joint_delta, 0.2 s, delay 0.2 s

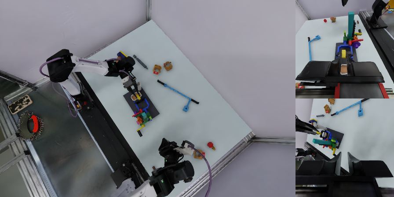R joints -11 65 52 -37 -42 -4, 280 -243 191, 59 57 -57, 35 -82 -46, 22. L joints -15 99 52 1 74 48, 305 66 133, -5 -98 -19, -100 7 -6, 14. Camera 217 -169 955, 15 21 -97, 81 -59 0

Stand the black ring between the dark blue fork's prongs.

R500500500500500500501 L501507485505493502486
